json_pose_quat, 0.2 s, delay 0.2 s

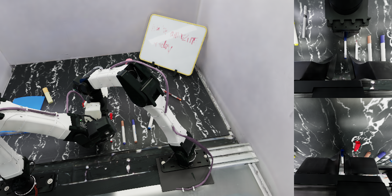R 249 27 14, 6 -2 -100, -5 -100 2, 10. L 165 43 41, 75 -1 -66, -4 -100 -3, 40. Camera -304 -102 765, 66 -10 -75, -15 -99 0
{"right": {"position": [0.249, 0.027, 0.014], "rotation": [0.010, 0.999, -0.025, 0.032], "gripper": 0.010}, "left": {"position": [0.165, 0.043, 0.041], "rotation": [0.006, -0.910, 0.025, -0.415], "gripper": 0.040}}

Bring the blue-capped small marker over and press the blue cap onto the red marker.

{"right": {"position": [0.249, 0.029, 0.014], "rotation": [0.013, 0.999, -0.026, 0.037], "gripper": 0.000}, "left": {"position": [0.171, 0.033, 0.025], "rotation": [-0.003, -0.909, 0.030, -0.415], "gripper": 0.041}}
